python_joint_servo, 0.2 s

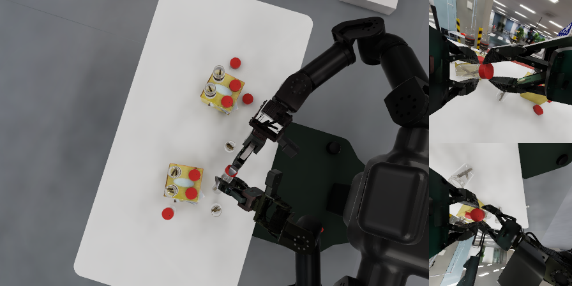R joints -31 -51 56 -116 44 -18 28, 382 28 152, 28 79 -54, 14 53 84, 42. L joints -4 35 -59 -136 -48 67 -17, 407 66 115, 81 -23 -54, -59 -31 -75, 39. Camera 441 39 1372, 2 -6 -100, -95 -31 0
right.servo_j([-0.540, -0.898, 0.979, -2.020, 0.777, -0.313, 0.491])
right.gripper.move(0.042)
left.servo_j([-0.074, 0.610, -1.033, -2.374, -0.833, 1.174, -0.299])
left.gripper.move(0.039)

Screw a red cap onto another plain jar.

right.servo_j([-0.452, -0.875, 0.930, -2.062, 0.469, -0.088, 0.589])
right.gripper.move(0.036)
left.servo_j([-0.075, 0.609, -1.038, -2.377, -0.838, 1.178, -0.301])
left.gripper.move(0.024)
